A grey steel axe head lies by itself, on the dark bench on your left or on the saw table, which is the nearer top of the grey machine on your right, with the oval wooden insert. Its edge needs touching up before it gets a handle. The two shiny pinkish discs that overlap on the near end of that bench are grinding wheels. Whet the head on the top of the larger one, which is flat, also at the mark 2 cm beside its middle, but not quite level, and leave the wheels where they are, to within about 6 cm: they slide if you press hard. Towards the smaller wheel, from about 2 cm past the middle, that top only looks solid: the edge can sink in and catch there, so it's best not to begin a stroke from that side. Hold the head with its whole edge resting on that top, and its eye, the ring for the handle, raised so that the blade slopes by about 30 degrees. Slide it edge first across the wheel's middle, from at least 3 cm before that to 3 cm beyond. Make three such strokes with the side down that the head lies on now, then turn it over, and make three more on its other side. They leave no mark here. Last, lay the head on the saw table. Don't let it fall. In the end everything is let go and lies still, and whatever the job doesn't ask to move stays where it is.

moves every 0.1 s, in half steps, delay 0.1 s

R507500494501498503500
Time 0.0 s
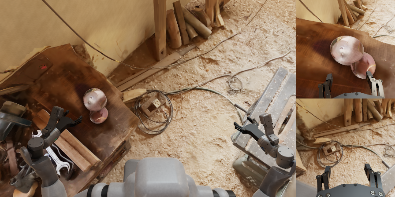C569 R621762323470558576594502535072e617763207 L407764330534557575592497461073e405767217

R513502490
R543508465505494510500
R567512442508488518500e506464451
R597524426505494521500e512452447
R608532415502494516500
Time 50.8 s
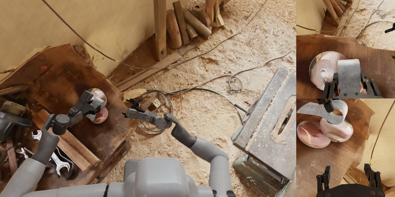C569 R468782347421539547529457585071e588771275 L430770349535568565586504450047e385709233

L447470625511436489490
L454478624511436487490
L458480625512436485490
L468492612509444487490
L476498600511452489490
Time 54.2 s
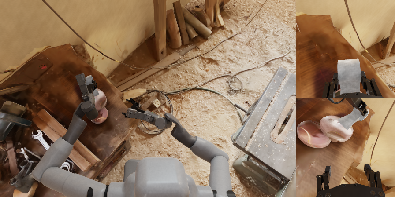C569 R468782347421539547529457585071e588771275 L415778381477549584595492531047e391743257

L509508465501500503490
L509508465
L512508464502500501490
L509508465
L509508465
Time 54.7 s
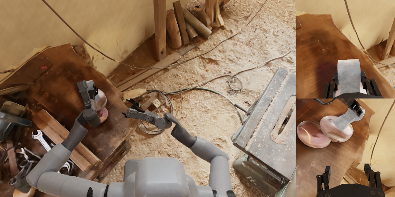C569 R468782347421539547529457585071e588771275 L417777373476546585595492531047e388740252

L506504474
L504500484
L495494507
L489488524
L482486553
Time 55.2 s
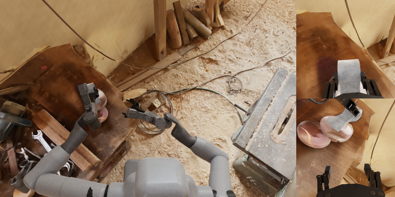C569 R468782347421539547529457585072e588771275 L417777372476547585595493531047e389740252

L476490574
L470492583
L473496582
L481498561
L486498542
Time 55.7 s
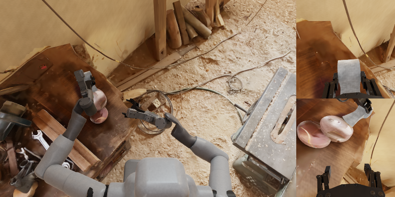C569 R468782347421539547529457585072e588771275 L411775391476547585595492531047e394746261

L493500519
L499500504
hold
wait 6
L500502500502500501490
L500504500
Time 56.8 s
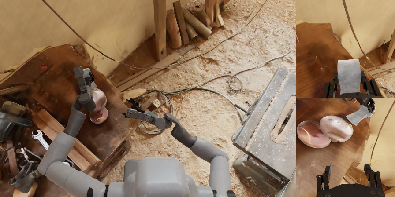C569 R468782347421539547529457585072e588771275 L411775393476547585595492531047e395747264

L500508500
L500510500504500501490
L501514496
L504518491504500501490
L505512481
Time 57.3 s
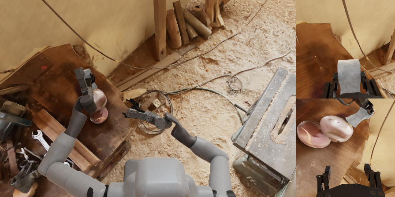C569 R468782347421539547529457585072e588771275 L411777392476544586595492531047e395747262

L506512472504500501490
L510508469
L509510465501500503490
L511508466
L509508465502500501490
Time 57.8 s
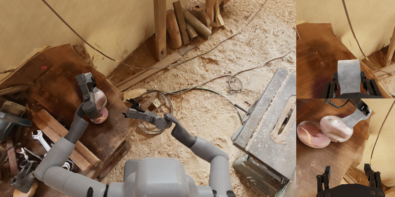C569 R468782347421539547529457585072e588771275 L414777385475541588595493531047e392746257

L509508467
L509508467502500501490
L510508468
L511508466501500503490
L509508465
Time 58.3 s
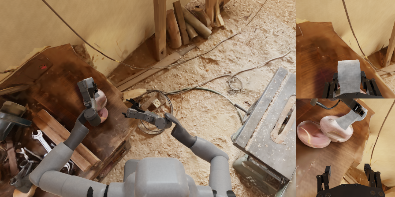C569 R468782347421539547529457585072e588771275 L416777377474538589595492531047e389743252

L509508467502500501490
L509506467
L510506468
L507502477
L503498486
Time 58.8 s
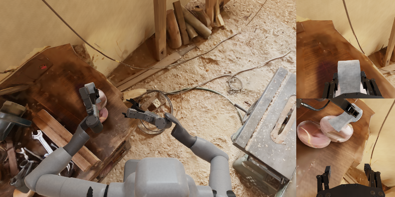C569 R468782347421539547529457585072e588771275 L418778371474537589595492531047e388740249

L495492509
L488486525
L481486555
L475492576
L470494583
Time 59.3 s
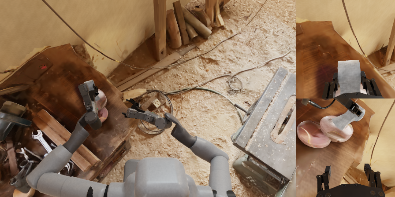C569 R468782347421539547529457585072e588771275 L416777379475538589595493530047e390743253

L470494583
L478498562504498501490
L486502542506498502490
L497508514504500500490
L501508496506500500490
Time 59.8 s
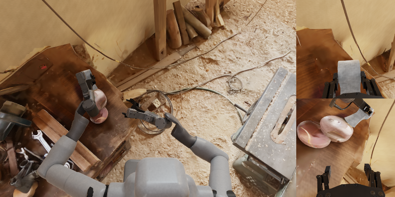C569 R468782347421539547529457585072e588771275 L411777392474536590595492531047e394748260

L505508481
L509510471504500501490
L510508468
L511510466501500503490
L509508465
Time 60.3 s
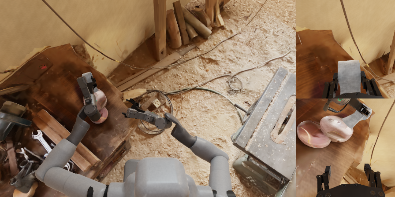C569 R468782347421539547529457585072e588771275 L413777386473531591595492531047e393748257

L510508468502500501490
L510508468
L511508466502500501490
L509508465
L509508467501500503490
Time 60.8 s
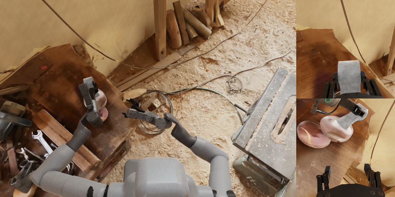C569 R468782347421539547529457585072e588771275 L416777378472528592595492531047e390745252

L509508467
L511508466502500501490
L510508468
L509508471
L505498481
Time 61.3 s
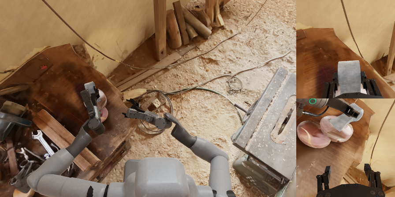C569 R468782347421539547529457585072e588771275 L418777371472527592595492531047e389743249

L502490490
L497478497
L496468500
L495472502
L497484503
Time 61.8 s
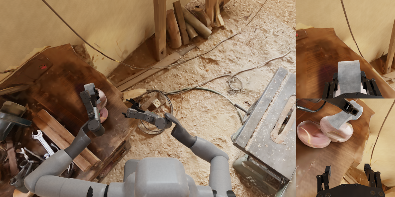C569 R468782347421539547529457585072e588771275 L418774369472528592595493531047e387740248

L497492501
L497494501
L497494501
L497496501
L497496501
L497496501
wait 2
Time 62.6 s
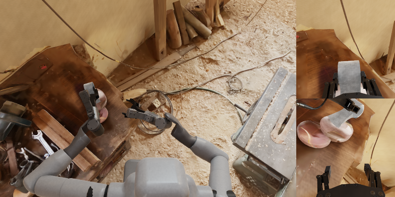C569 R468782347421539547529457585072e589771275 L418773369472527592595493531047e387739247

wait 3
R500500500502500501500 L500490500
R500498500506498500500 L500478500
R506498496522492498500 L508466497500506500490
R509496493536488497500 L513462494499512502490
R515498489554482493500 L525476484497524503490
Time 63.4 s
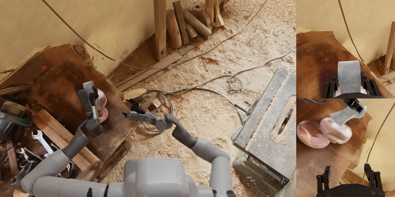C569 R469781346419533548524444579072e592770274 L419767369476527593596493527047e386732245

R517494485571476493500 L535490475497534503490
R522498483581472490500 L544504463494546504490
R525500484588472489500 L553512456492554505490
R525502486588472489500e523484500 L551516451490554509490
R524502488588472489500e512486509 L553516452491556507490
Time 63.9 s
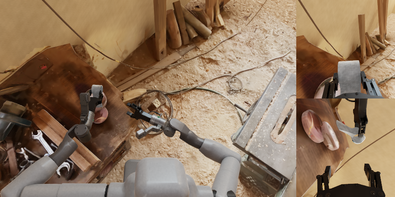C569 R473777342409505541507404526072e601765274 L432766361513530594599496488047e383713238

R525500490587472491500 L553512452491556507490
R524500492587470491500 L548510452493554508490
R522498493588472489500 L550510453493554508490
R517494494590472490500 L553508452491554507490
R517492494589470492500 L557502453492556505490
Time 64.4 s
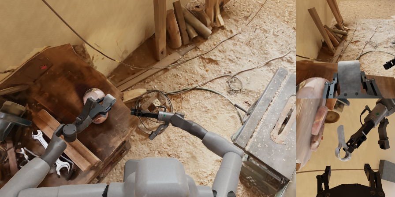C569 R478776337401489510503417445072e602759280 L448768348558539572578499437047e385703235

R517492496589470492500 L559500454493556506490
R516492498585474492500 L558498456494552504490
R513492499578476492500 L557494458495550502490
R509494499560480493500 L547494467495540502490
R506494500545486496500 L538488480497528501490
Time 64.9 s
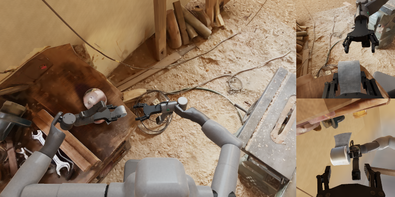C569 R483774335402502478521483404072e597750289 L464769333582549529534498406047e383716239

R503498499525492497500 L525488490499516497490
R502498501510496497500 L514490497500506496490
L504498500
L504498500
L504498500
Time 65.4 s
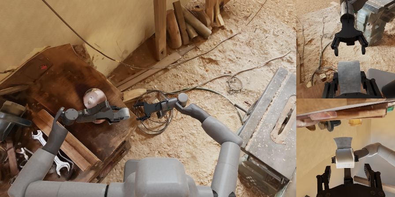C569 R483774335403507475525494403072e596747291 L467768332585548522527497404047e384724242

hold
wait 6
R491504501499500502500
R481506499499500504500
R464510494496502505500
R453512493496502505500
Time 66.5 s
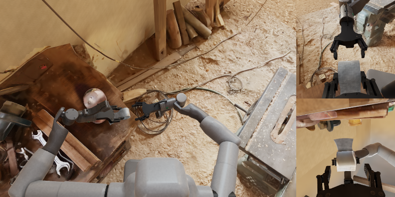C569 R480775335403505475525494403072e594748292 L468768332585548522527497404047e384724242

R449510489
R449506489
R461502489
R475502493
R489502496498502499460
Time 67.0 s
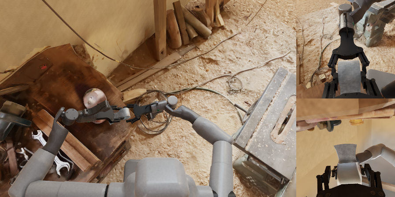C569 R469776333403503475525493403072e587750293 L468768332585548522527497404047e384724242

R496502499498502499460
R501502498500500500460
R502502501500500500460
R502502501500500500460
R502502501500500500460
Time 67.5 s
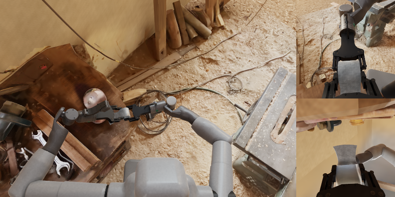C569 R468776332403503476524493403047e587751293 L468768332585548523527497404047e384724242

hold
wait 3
L498500499500500500525
L498498499500500500525
L496500500499500502521
R498492499 L493500502499500502505
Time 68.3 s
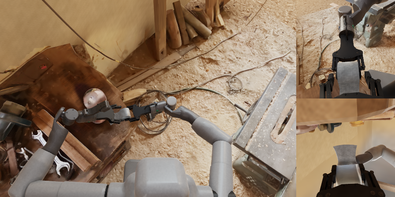C569 R468777332403504476524492403047e587751293 L468767331585548522527497404071e384723241

R498492499 L481492499
R498494499 L470486495
R499496502 L456484492
R499496502 L452484490
L448486491
